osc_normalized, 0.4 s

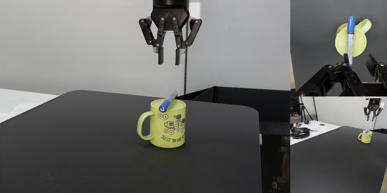R 439 -318 202, 0 0 -100, 100 4 0, 36. Camera 264 328 316, 32 -90 -29, -94 -34 0

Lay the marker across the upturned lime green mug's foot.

done
